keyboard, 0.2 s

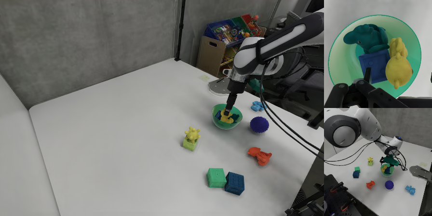R 333 529 579, -12 97 -23, -46 -26 -85, 88. Camera 639, 1 66 75, 100 -1 0

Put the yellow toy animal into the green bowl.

> r30 w1
